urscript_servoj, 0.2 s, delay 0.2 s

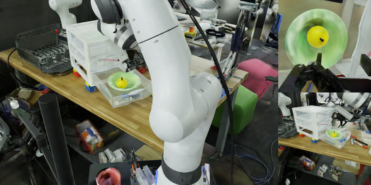R joints 48 31 -36 -115 68 157 16, 675 153 185, 40 25 -88, 74 48 47, 69. Camera -531 169 793, 84 -7 -54, -8 -100 0
servoj([0.8335, 0.5378, -0.6198, -1.9992, 1.1830, 2.7394, 0.2818])
rq_move(42)

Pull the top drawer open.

servoj([0.7071, 0.3223, -0.4811, -2.1344, 1.9953, 2.7758, -0.5846])
rq_move(163)
